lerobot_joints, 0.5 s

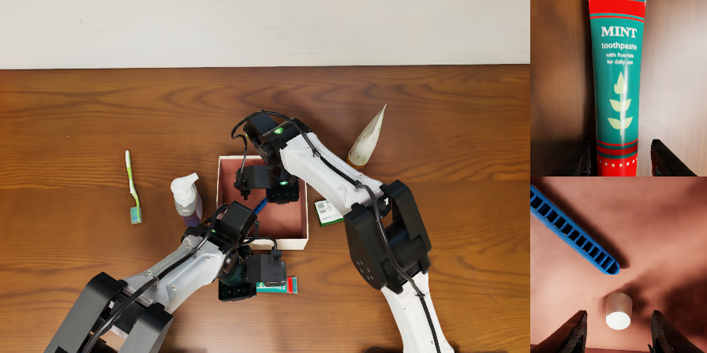R joints 32 137 111 -64 0 -58, 384 -6 29, -1 -1 -100, 100 3 -1, 40. L joints -32 96 43 -35 23 56, 180 68 21, -17 -34 -93, -98 -1 18, 39. Camera 70 50 857, 39 -2 -92, -3 -100 1
{"right_j1.pos": 32.2, "right_j2.pos": 137.5, "right_j3.pos": 110.7, "right_j4.pos": -64.2, "right_j5.pos": 0.0, "right_j6.pos": -58.4, "right_grip.pos": 43, "left_j1.pos": -32.2, "left_j2.pos": 96.1, "left_j3.pos": 42.5, "left_j4.pos": -34.9, "left_j5.pos": 23.4, "left_j6.pos": 56.1, "left_grip.pos": 41}

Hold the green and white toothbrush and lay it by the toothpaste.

{"right_j1.pos": 32.1, "right_j2.pos": 137.3, "right_j3.pos": 111.1, "right_j4.pos": -64.8, "right_j5.pos": 0.0, "right_j6.pos": -58.4, "right_grip.pos": 43, "left_j1.pos": -25.5, "left_j2.pos": 81.9, "left_j3.pos": 59.7, "left_j4.pos": -65.3, "left_j5.pos": 20.8, "left_j6.pos": 47.0, "left_grip.pos": 43}
